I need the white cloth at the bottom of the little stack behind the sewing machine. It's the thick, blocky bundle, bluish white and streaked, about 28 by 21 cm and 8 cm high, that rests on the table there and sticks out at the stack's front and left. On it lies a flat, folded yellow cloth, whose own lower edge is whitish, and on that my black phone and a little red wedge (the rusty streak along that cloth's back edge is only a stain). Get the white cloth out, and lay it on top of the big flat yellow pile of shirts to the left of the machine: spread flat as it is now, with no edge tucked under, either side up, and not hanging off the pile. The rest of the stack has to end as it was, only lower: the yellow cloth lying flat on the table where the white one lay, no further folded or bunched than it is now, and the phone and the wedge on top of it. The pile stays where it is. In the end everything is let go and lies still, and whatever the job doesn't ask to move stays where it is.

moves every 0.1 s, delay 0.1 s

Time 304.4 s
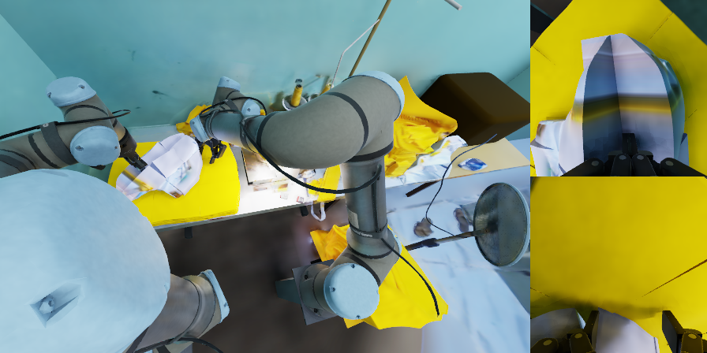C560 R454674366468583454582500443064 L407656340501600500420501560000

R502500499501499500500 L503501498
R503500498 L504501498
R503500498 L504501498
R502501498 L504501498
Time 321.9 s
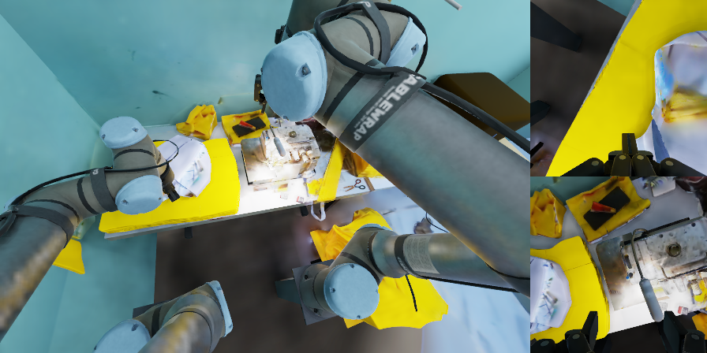C560 R518594354492597521599509493067 L437660318500600499435501576000

R516495495504497499500 L500500502
R516495495503497500500 L500500503
R516495496503497499500 L501500503
R511496497 L501500502
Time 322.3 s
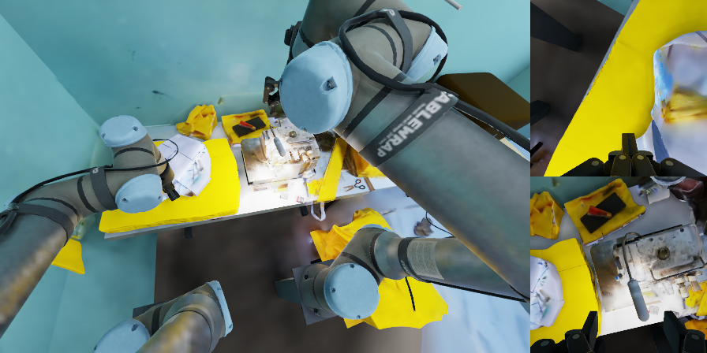C560 R524592352492597525600508497067 L437660319500600499435501576000

R511496497502498499506 L501500502
R512496496502498500506 L500500502
R516495495503497500506 L501501503
R516495495503498499500 L501500502
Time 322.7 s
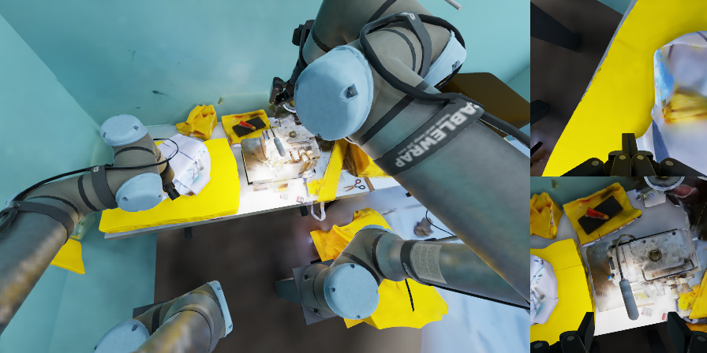C560 R528591351492596528600508500074 L437660320500600499435501576000

R516495496503497499500 L501500503
R516496495503498499500 L500500502
R516496495504497500500 L501501503
R516495495504498499500 L501500502
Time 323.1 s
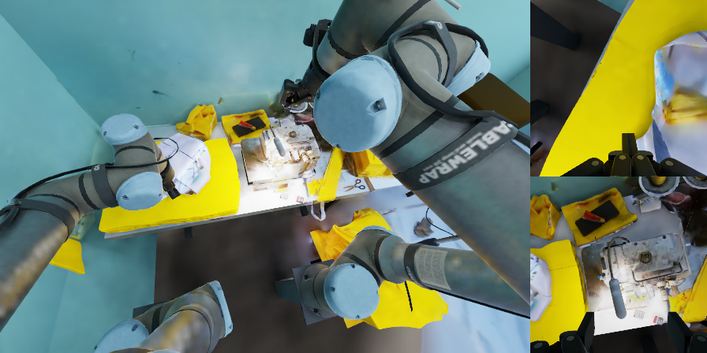C560 R533589350493595531600507504074 L437661321500600499435501576000

R512496497502498499500 L501500502
R511496497502498499507 L500500502
R512497497502498500507 L501500502
R515495496503497500506 L501500502
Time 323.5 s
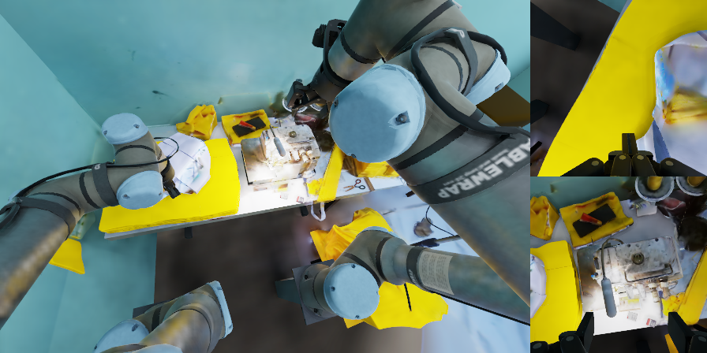C560 R538588348493594534600505507081 L437661321500600499435501576000

R516495496503497499500 L501500502
R516495495503497499500 L500500503
R516495495503498499500 L500500503
R516495495503498500500 L501500503
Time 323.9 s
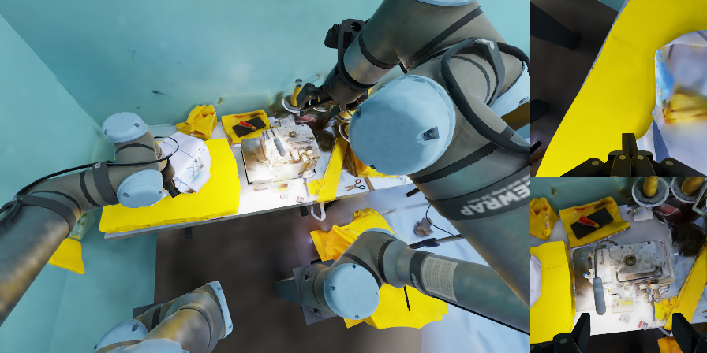C560 R544586347492592537599504510081 L437661322500600499435501576000

R515495495503497499500 L501500503
R511497497503498500500 L501500502
R510497497502498499507
R510497497502499500507
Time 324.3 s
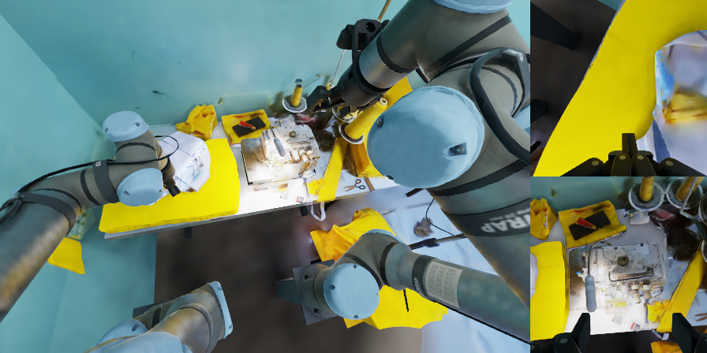C560 R548585346492591540599503513081 L437661323500600499435501576000

R512497496502498499506
R511497497
R510497497502498500500
R509497498
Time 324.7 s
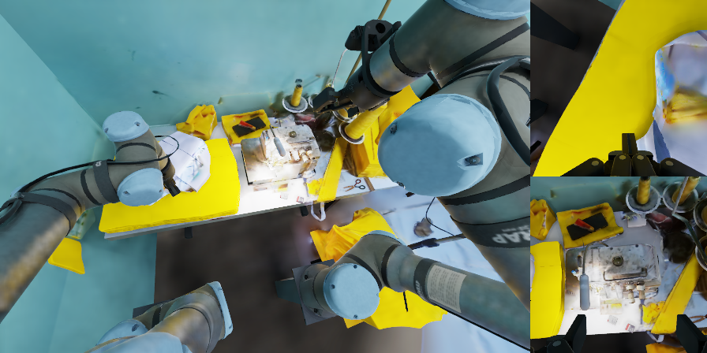C560 R552584345492590542599502515087 L437661323500600499435500576000

R507497497502499500500
R507498498502499499500
R506498498
R506498498
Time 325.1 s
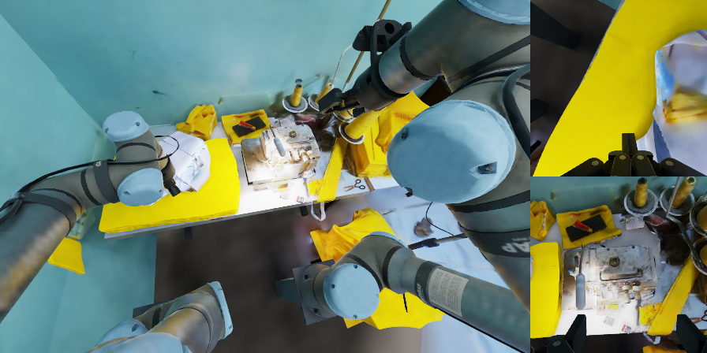C560 R554583344492589544599501517087 L437661323500600499435500576000

R505498498501499500500
R505498498
R504499498
R504499498
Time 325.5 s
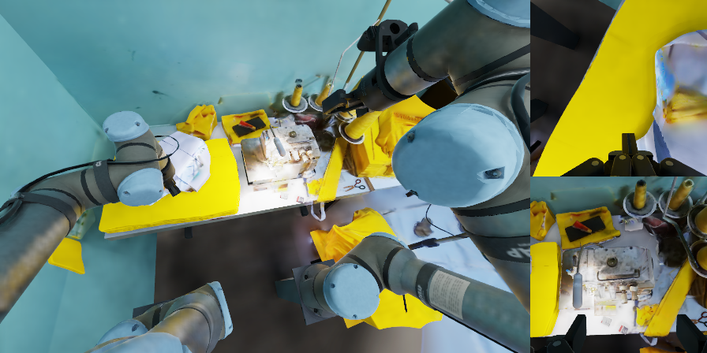C560 R556582344491589545598501518087 L437661323500600499435500576000

R504499498501499500500
R504499499
R503499499
R503499499
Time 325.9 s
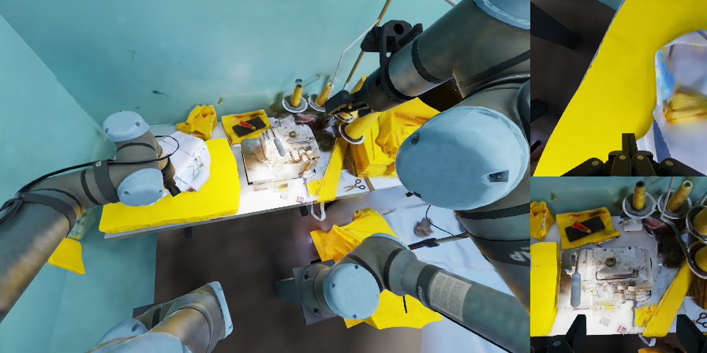C560 R557582344491589545598501518087 L437661323500600499435501576000

R503499499
R503499498501499500500
R503498498
R503499498
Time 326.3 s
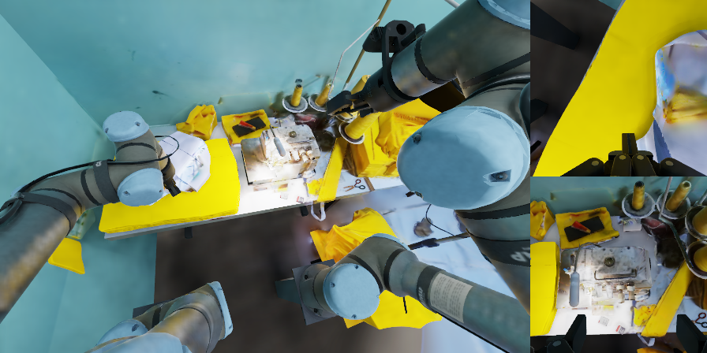C560 R558582343491588546598500519087 L437661323500600499435501576000

R503499499
R503499499
R503498499501500500500
R502498499
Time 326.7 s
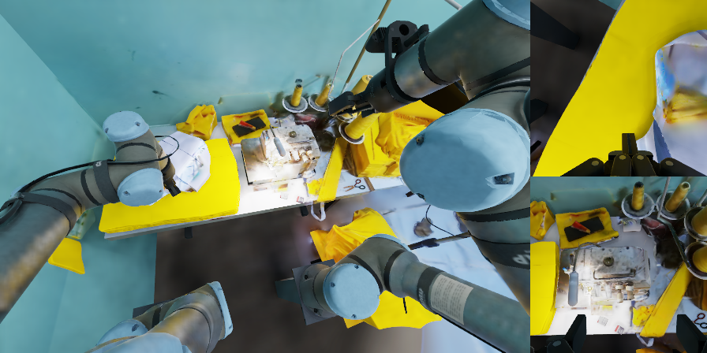C560 R559582343491588546598500519087 L437661323500600499435501576000

hold
hold
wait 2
L500495500500501500500
L500490500
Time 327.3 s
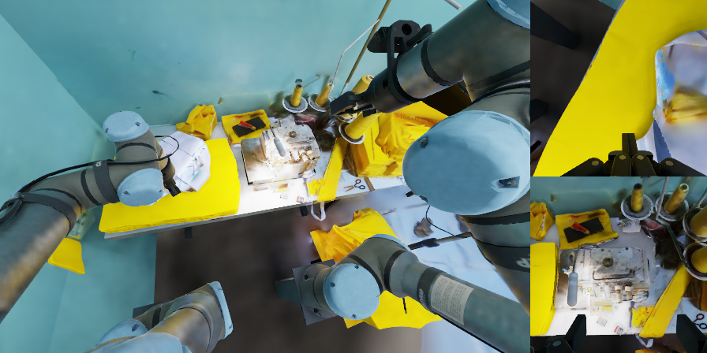C560 R559581343491588547598500519087 L437660323500600499435501576000

L500485501
L500484501
L500486501
L500492501
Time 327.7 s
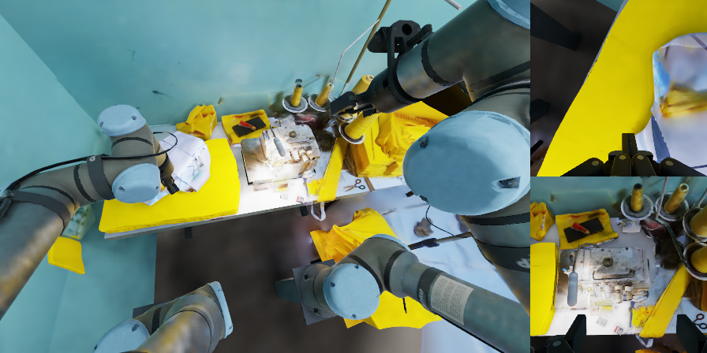C560 R559581343491588547598500519087 L437655323500600499436501576000

L499497501
hold
hold
hold
L499493500500502501514
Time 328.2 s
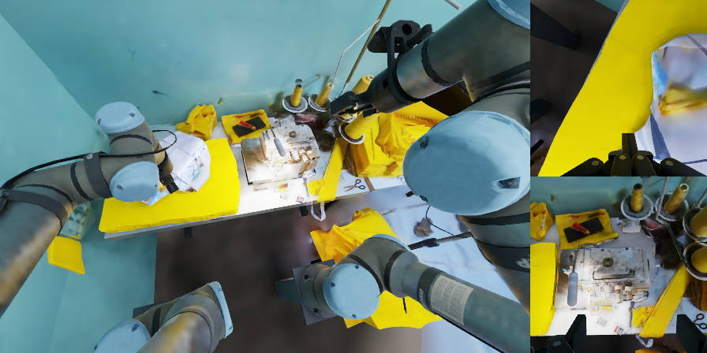C560 R559581343491588547598500519087 L437655323500600499436501577000

L498488499500504501511
L498483498500505501510
L498484498500505501500
L497483498500505502500
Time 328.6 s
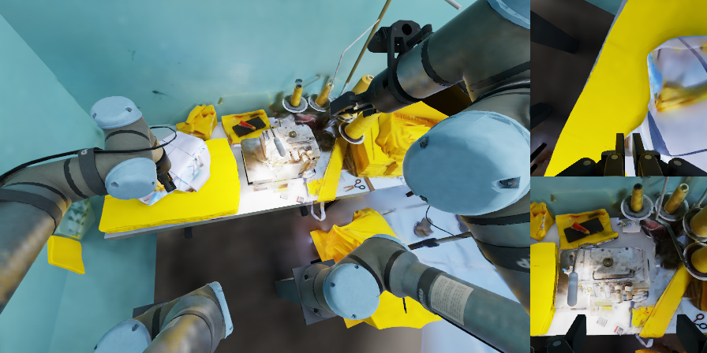C560 R559581343491588547598500519087 L437650322499600499440500580011

L497484498500505502500
L498483498500505501500
L499489499500503501500
L498489498500503501513
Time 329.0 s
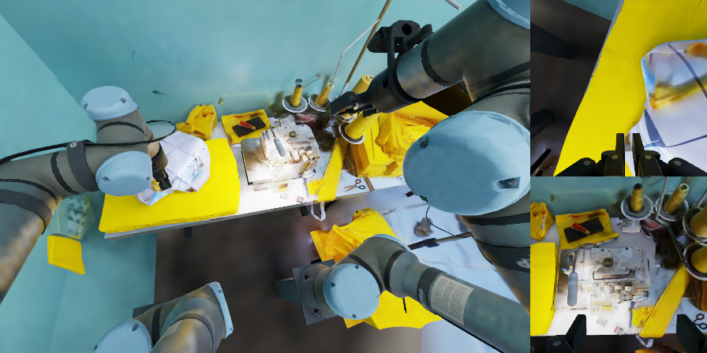C560 R559581343491588547598500519087 L436644321497600499445499583011

L497488497499504501513
L496484496499506501512
L495484496500505502500
L495484496500505502500
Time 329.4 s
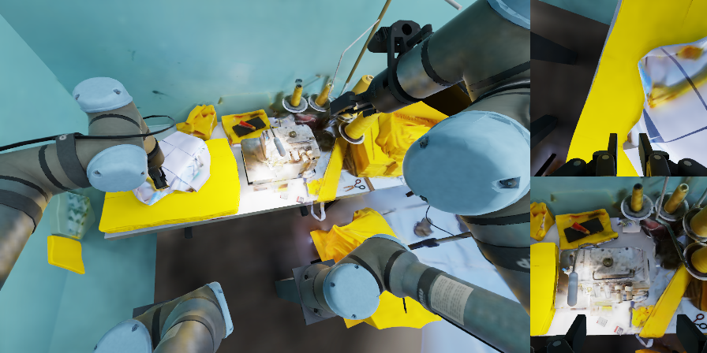C560 R559581343491588547598500519087 L435639320495600498450499586024

L495484496500505502500
L495484497499505501500
L497489497500503501500
L496489497500504501516
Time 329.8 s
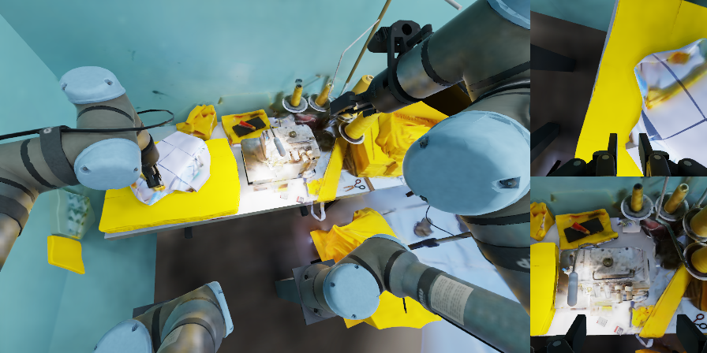C560 R559581343491588547598500519087 L433634319493600498455499589024

L495489495500505501516
L493486494499506502515
L493485495499506502500
L494485495499506502500
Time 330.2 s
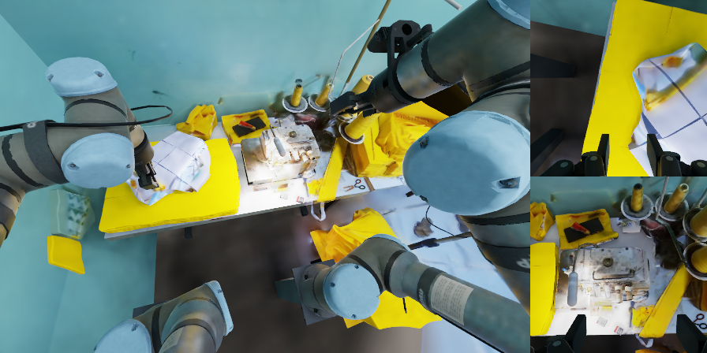C560 R559581343491588547598500519087 L431630317491600498461498592040

L494485495500506501500
L495488495500505501500
L494488495500505502516
L494488494499505502516
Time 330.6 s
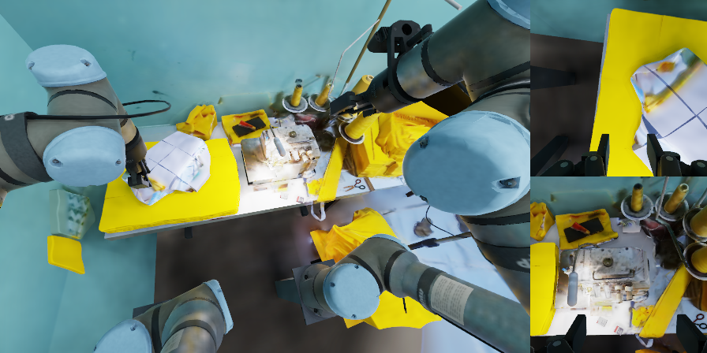C560 R559581343491588547598500519087 L430625315490599498467498595041

L492486494499506502514
L493486494500506501500
L493486494500506502500
L493486494500506502500
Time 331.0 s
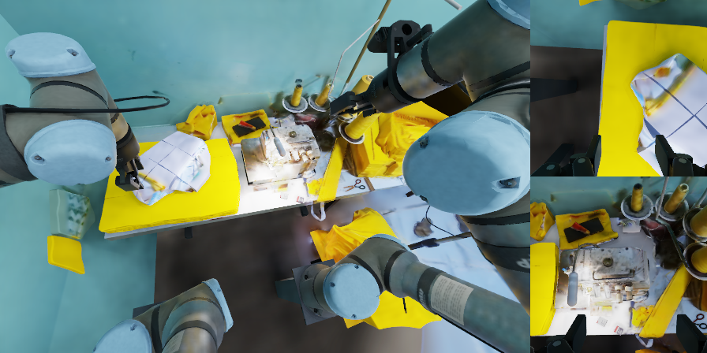C560 R559581343491588547598500519087 L427620313487599499475498597056

L493486494499506502500
L493486494499505501515
L493486494499505501515
L493486494500506502514
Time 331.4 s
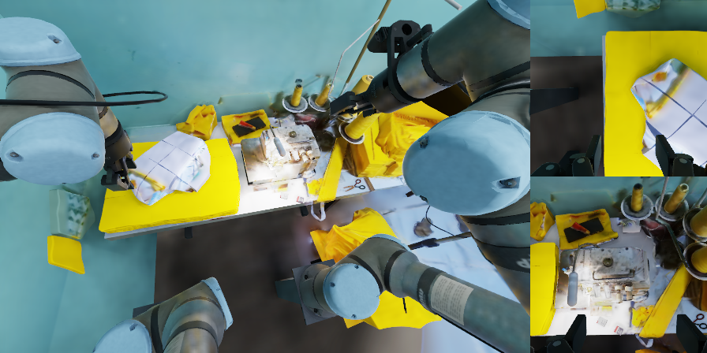C560 R559581343491588547598500519087 L425615311486599499482499598069

L493486494500506502500
L493486494500506502500
L492486494499505502500
L493486494499506502500
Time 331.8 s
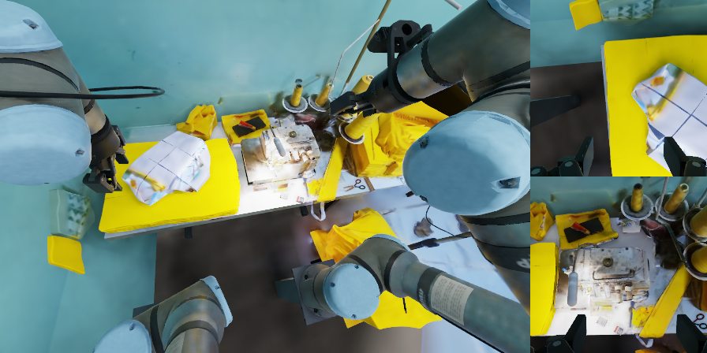C560 R559581343491588547598500519087 L422610308483599500489499599071

L493486494499506502516
L493486494500506501516
L493486494500506501515
L493486494500505501500
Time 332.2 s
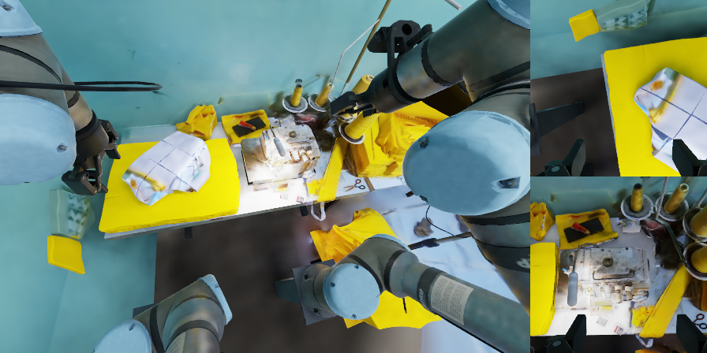C560 R559581343491588547598500519087 L420605306481598500497499600087

L493486494500506502500
L493486494499506502500
L493486494499506502500
L496491496499503501500
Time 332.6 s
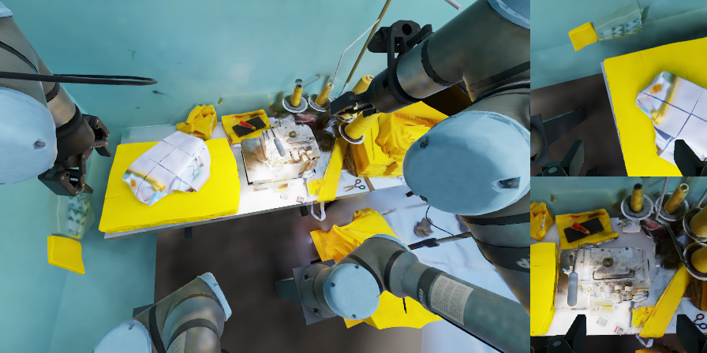C560 R559581343491588547598500519087 L418600304479598501505500600087

L498496498
hold
hold
hold
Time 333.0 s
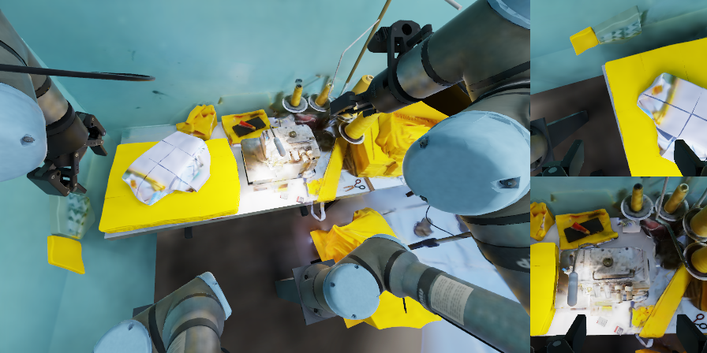C560 R559581343491588547598500519087 L417599303479598501505500600087

hold
hold
hold
hold
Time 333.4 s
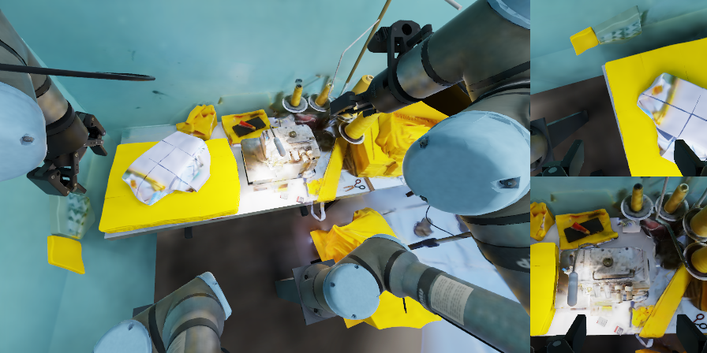C560 R559581343491588547598500519087 L417599303479598501505500600087

hold
hold
hold
hold
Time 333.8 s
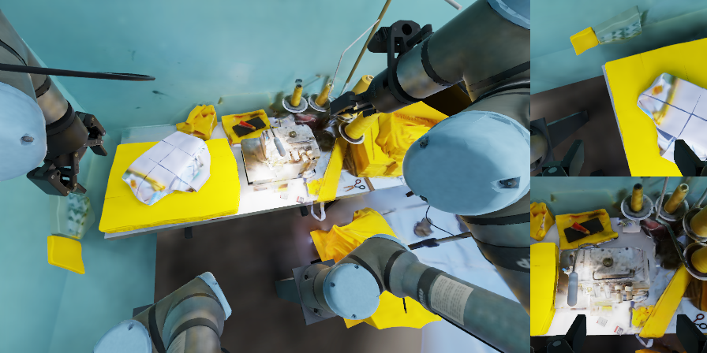C560 R559581343491588547598500519087 L417599303479598501505500600087

hold
hold
hold
hold
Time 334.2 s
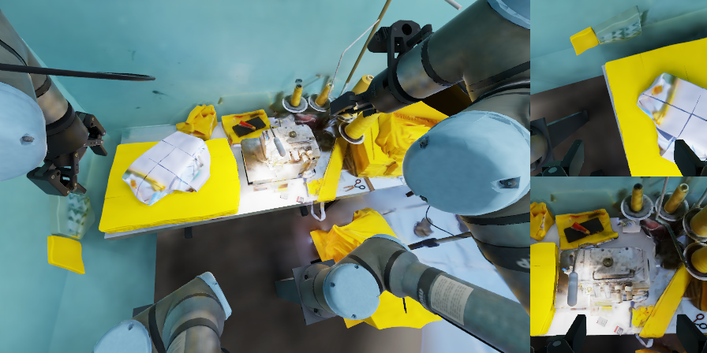C560 R559581343491588547598500519087 L417599303479598501505500600087

done
